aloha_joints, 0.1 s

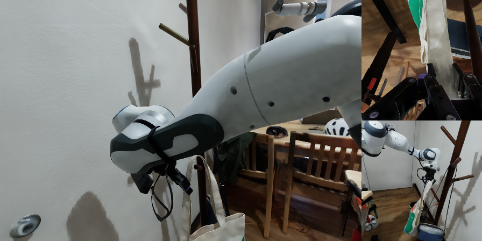R joints -119 -73 118 -70 41 90 114, 596 206 135, -29 -39 -87, 92 -36 -15, 28. Camera 297 562 502, 62 -75 -24, -78 -62 -10
[-2.080, -1.271, 2.062, -1.216, 0.707, 1.579, 1.994, 0.32]

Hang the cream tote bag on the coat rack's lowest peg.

[-2.227, -1.361, 2.083, -1.023, 0.730, 1.539, 2.064, 0.00]
